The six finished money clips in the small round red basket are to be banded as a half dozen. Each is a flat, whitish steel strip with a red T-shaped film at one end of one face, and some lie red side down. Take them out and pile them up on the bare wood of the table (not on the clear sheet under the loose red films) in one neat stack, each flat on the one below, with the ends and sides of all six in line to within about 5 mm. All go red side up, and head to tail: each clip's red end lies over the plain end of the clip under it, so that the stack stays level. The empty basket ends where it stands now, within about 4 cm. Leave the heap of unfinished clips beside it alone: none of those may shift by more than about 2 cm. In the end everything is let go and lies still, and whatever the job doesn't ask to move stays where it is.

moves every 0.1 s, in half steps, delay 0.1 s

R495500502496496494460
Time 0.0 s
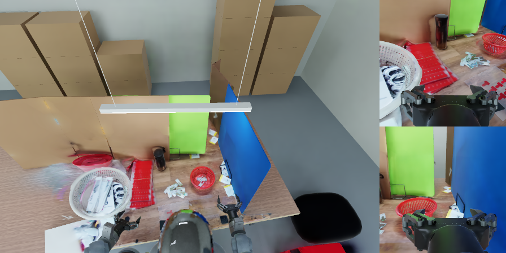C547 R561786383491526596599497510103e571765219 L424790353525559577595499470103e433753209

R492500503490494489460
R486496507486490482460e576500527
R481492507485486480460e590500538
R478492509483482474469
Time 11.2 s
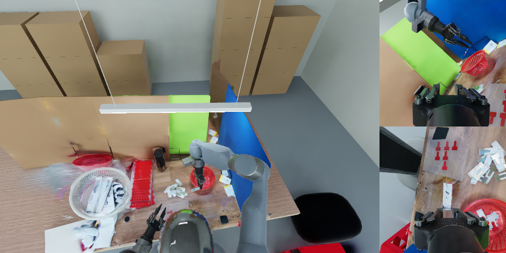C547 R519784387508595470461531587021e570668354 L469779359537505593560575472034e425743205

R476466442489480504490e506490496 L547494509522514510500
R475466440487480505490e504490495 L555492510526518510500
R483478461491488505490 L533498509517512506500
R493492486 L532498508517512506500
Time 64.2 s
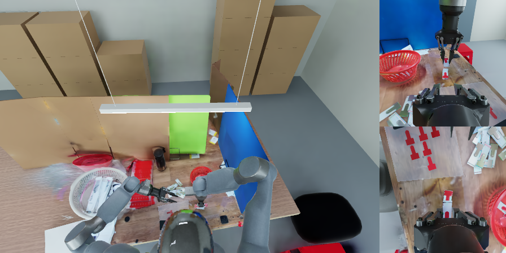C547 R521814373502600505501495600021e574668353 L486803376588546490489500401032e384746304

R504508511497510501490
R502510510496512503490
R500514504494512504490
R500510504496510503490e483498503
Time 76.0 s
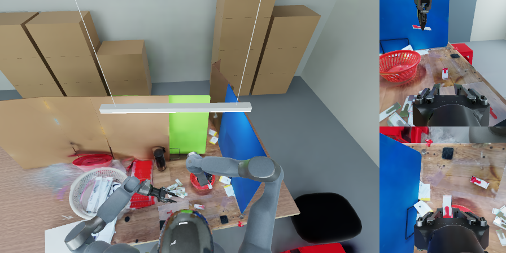C547 R533782392527595514412531465021e583664349 L486803376588546490489500401032e384746304

R488508470495460506490
R483514470493462506490
R481518469493462506490
R482522472492462507490
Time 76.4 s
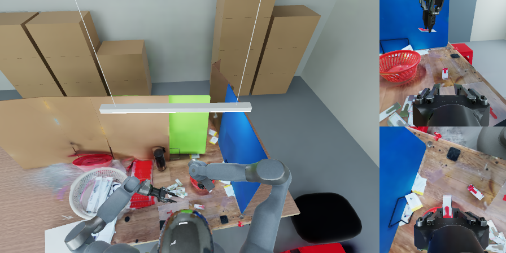C547 R530784387519597517422525443021e587664347 L486803376588546490489500401032e384746304

R490518480494462504490
R491524478492464503490e456458490
R483530474490462502490e461474497
R483534479490462502490
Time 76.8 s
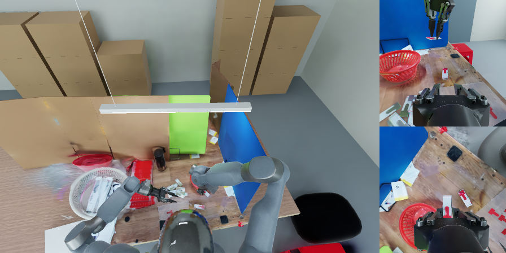C547 R526790381510598515443517419021e579654345 L486803376588546490489500401032e384746304

R480540477488464503490
R477548474486466502490e467516518
R477552478487464500490e447510519
R482556483488468497490
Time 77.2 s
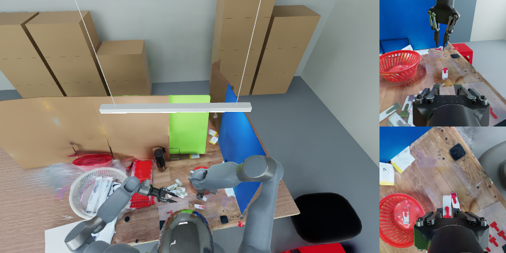C547 R522799377505600508464509407021e574657348 L486803376588546490489500401032e384746304

R488554488489478495490
R488544492491484496490
R492528498495488497490e458508509
R494524499496490498490e460504505
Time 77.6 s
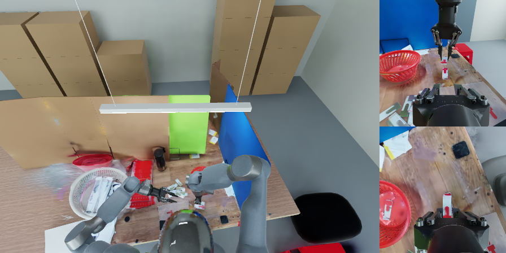C547 R519809373507600501480503402021e566662352 L486803376588546490489500401032e384746304

R499520502497492496490
R499518502497494496490
R497516501497496496490
R496514503497496496490
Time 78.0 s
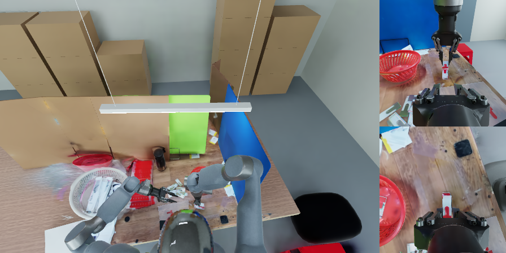C547 R518813372509600499486500401021e560664353 L486803376588546490489500401032e384746304

R499514502499496497490
R499512502499496497490
R499512502497496496490
R498506504
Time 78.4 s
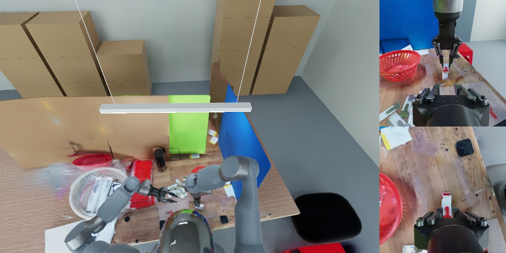C547 R518816372511599497489498401021e557666354 L486803376588546490489500401032e384746304

R500502504e507506503
Re510504502
hold
R497498505
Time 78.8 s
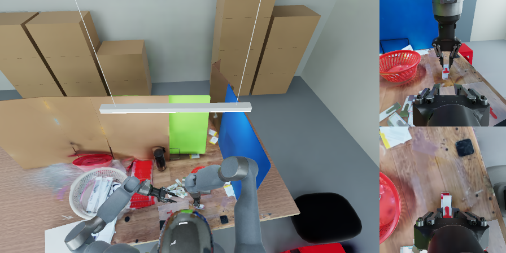C547 R518817372512599496489498401021e557668355 L486803376588546490489500401032e384746304

R500498504
R500498504
hold
hold
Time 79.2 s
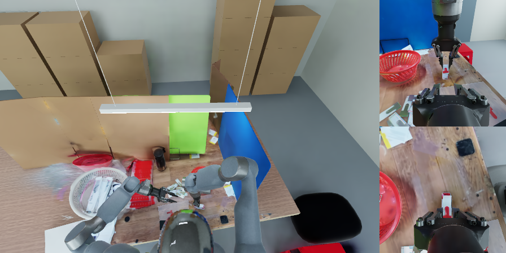C547 R518817372512599497489498401021e557668355 L486803376588546490489500401032e384746304

R502506501
R506512501501502498490
R506516501499504497490
R507516499
R507516499498504499490
R506512496
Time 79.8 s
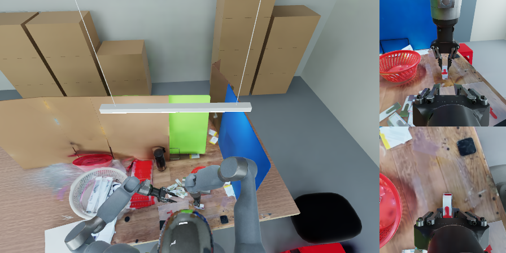C547 R519819373513599497488498401021e557670356 L486803376588546490489500401033e384746304

R504510497
R503510499
R503508499498500499506
R501504498
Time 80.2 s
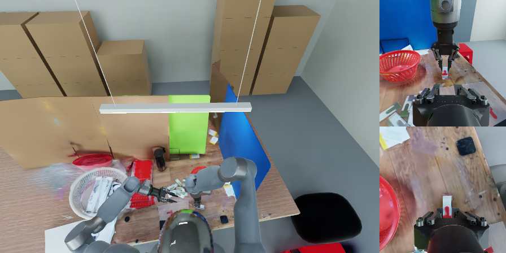C547 R520821373513599496487498401021e557671356 L486803376588546490489500401033e384746304

R501502498500500500514
hold
R502502496500500500496
R500504496498500499491
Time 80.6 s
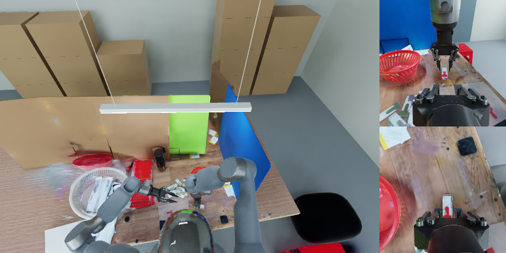C547 R520821373513599496487498401031e557672356 L486803376588546490489500401033e384746304

R499502497500500500504
R500502500500500500507
R501500498500500500505
hold
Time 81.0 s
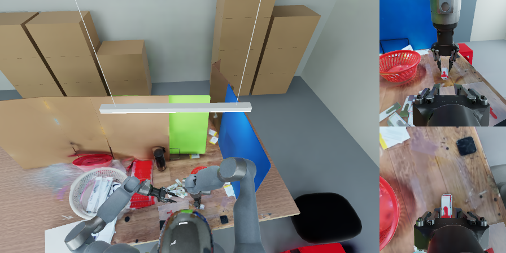C547 R520821373513599496487498401030e557671356 L486803376588546490489500401033e384746304

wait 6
R499472511500502500500
R500444520501506503500
R498424546505510504500
R500422557502512505500
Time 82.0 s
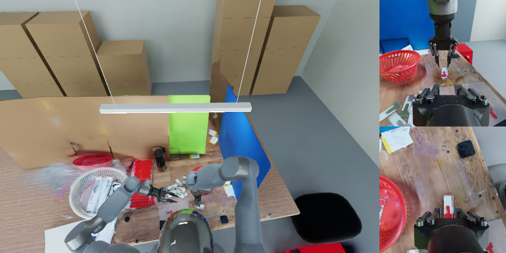C547 R520813376512599496483498401030e559666354 L486803376588546490489500401033e384746304

R501440569504510506500
R504458577505510504500
R504472566503510504500
R509480575505510503500
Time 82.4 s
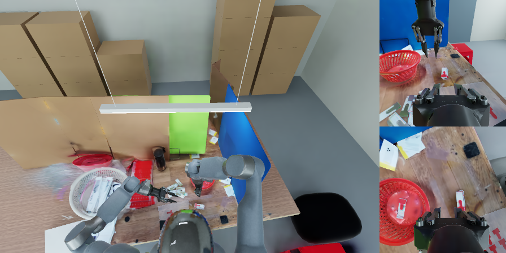C547 R520804387508600496477498403030e561662352 L486803376588546490489500401033e384746304

R511488576505510504500
R510494573503510504500
R510506573503510504500e488528512
R506516576503508504500
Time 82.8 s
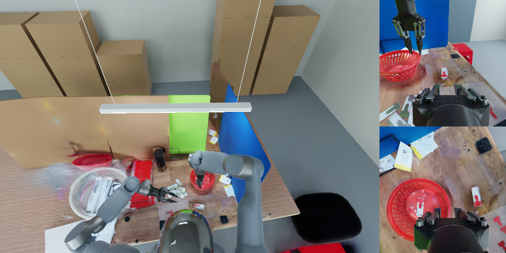C547 R522802403505600498469499405030e560666354 L486803376588546490489500401033e384746304

R509520570503508504500
R508530563503510504500
R507536552503510504500
R505536540501506503500
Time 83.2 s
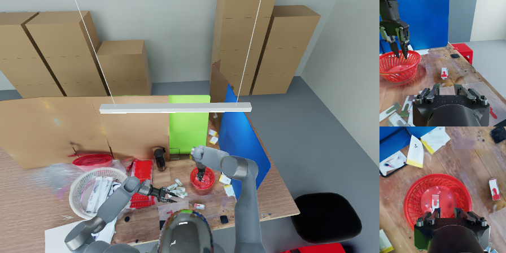C547 R523808415502600499463500407030e558674357 L486803376588546490489500401033e384746304

R504526533501504503500
R503524526501504503500
R501524516502504501500
R500522509e508528506
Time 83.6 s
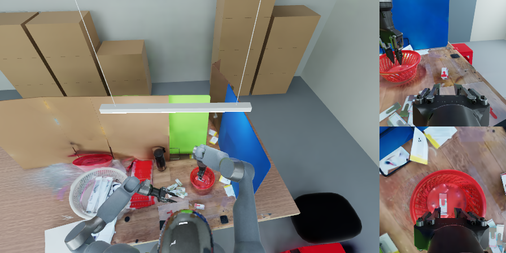C547 R524813420501600499460500408030e558681358 L486803376588546490489500401033e384746304

R499518506500502500500e509526504
R498514508499504502500
R499512506
R499514506501502503500
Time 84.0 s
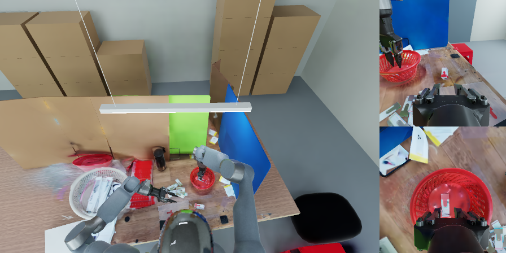C547 R525816421500600499459500409030e558685359 L486803376588546490489500401033e384746304

R497514505
R498508504
R498502504
hold
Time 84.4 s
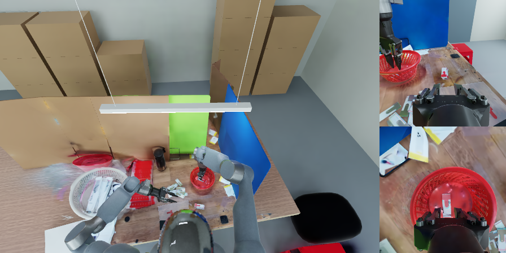C547 R525818421500600500458499409030e559687359 L486803376588546490489500401033e384746304

hold
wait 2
R498506499500498500500
R500512500500494500500
R501512498500494500500
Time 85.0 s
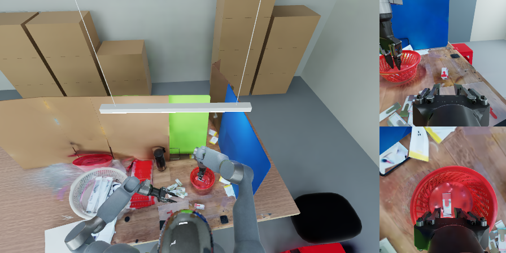C547 R524819421499600500460499408030e558688359 L486803376588546490489500401033e384746304

R504512500500496500500
R504512500500496500500
R504510500
R502510501
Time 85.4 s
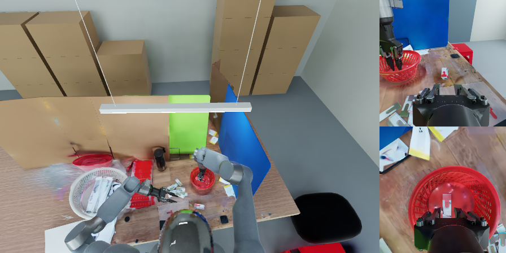C547 R524821421499600500462499407030e558689360 L486803376588546490489500401033e384746304

R502512501
R503514499e508520502
R502510501e511518501
R499508502
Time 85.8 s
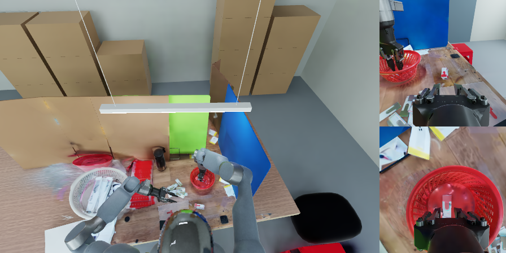C547 R525824421499600499463499407030e559692360 L486803376588546490489500401033e384746304

R499508502
R502506501
R500500500
hold
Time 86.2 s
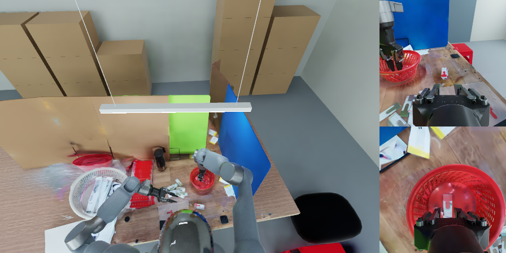C547 R524824422499600500462499407030e559693360 L486803376588546490489500401033e384746304

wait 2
R500502500
R500504500
R503504499500500500469
R503502499500500500469
R501502498500500500480
R501502498500500500480
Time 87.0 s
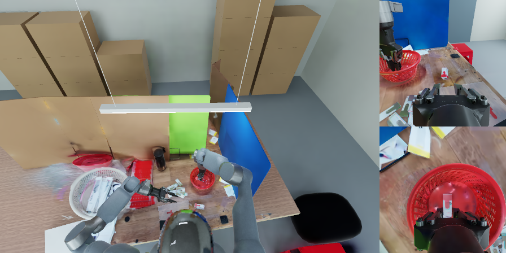C547 R524824422499600500462499407021e559692360 L486803376588546490489500401033e384746304

R501502498500500500480
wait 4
R500472491
R500444482500496500490
R491418467502492501490
R487414452500488500490
R484434435497488501490
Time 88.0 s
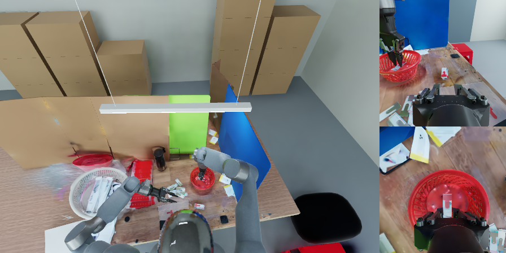C547 R524811416499600500467500406021e564680358 L486803376588546490489500401033e384746304

R487452434499490502490
R489464435500492500490
R485474433500490500490
R483482428499490502490
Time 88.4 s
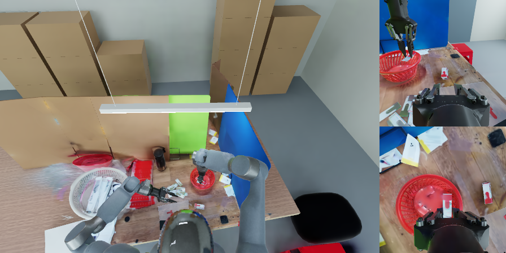C547 R521803403499600500473500404021e568669354 L486803376588546490489500401033e384746304

R488488428497490501490
R487496430498490499490e493464486
R485506429500490500490e487468490
R490510431500490500490
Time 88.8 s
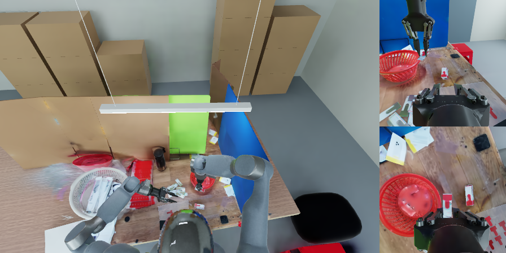C547 R519802391499600500478499402021e570664352 L486803376588546490489500401033e384746304

R493522435498492499490
R490528447500492500490
R489530453500492500490
R492524461497494501490e485502504
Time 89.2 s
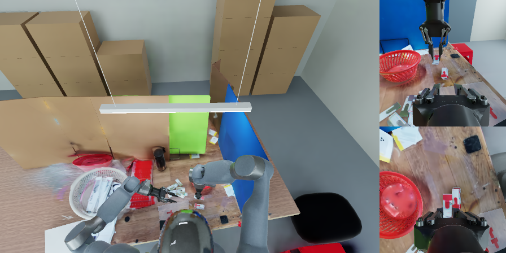C547 R518808379500600500485500401021e569663352 L486803376588546490489500401033e384746304

R492522474e485504504
R499520488501496498490
R498520490
R498516490
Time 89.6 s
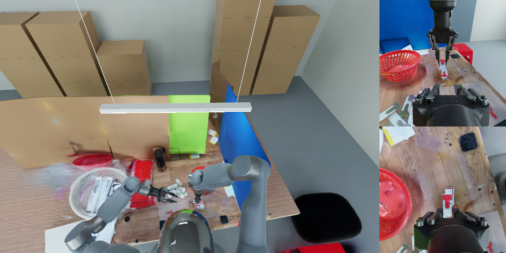C547 R516812375500600499488499401021e567665353 L486803376588546490489500401033e384746304

R499514493500498500490
R499514493
R499514493
R499514493500498500490
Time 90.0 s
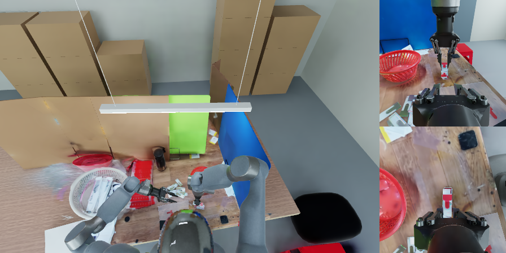C547 R516815374500600499489499401021e566666354 L486803376588546490489500401033e384746304

R500508496
hold
hold
hold
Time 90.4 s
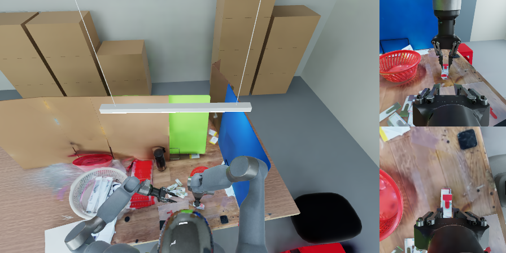C547 R516816373499600499489499401021e566668354 L486803376588546490489500401033e384746304

hold
R505506503
R510512502
R511514501499502502490
R510514502
R510512502500504500490
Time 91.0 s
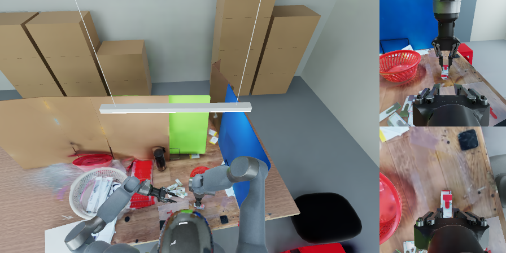C547 R518818373499600499489499401021e567669354 L486803376588546490489500401033e384746304

R506508501
R504506502
R501508503
R501506503500500500506
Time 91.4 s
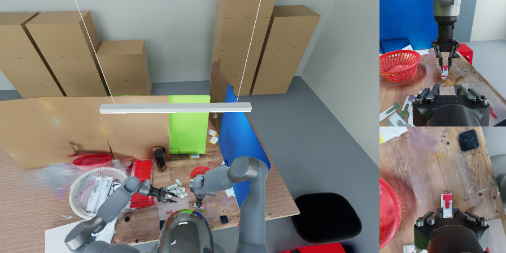C547 R519820373499600499488499401021e568670355 L486803376588546490489500401033e384746304

R499504502
R499502502500500500514e508508502
Re508508502
R499500502500502500496
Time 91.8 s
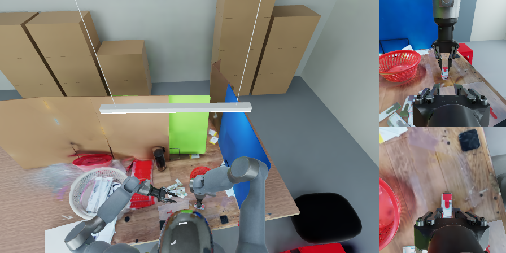C547 R519821373499600499488499401027e568671355 L486803376588546490489500401033e384746304

R499500502500500500490
R499500502500500500504
R499500502500500500508
R500500500500500500506
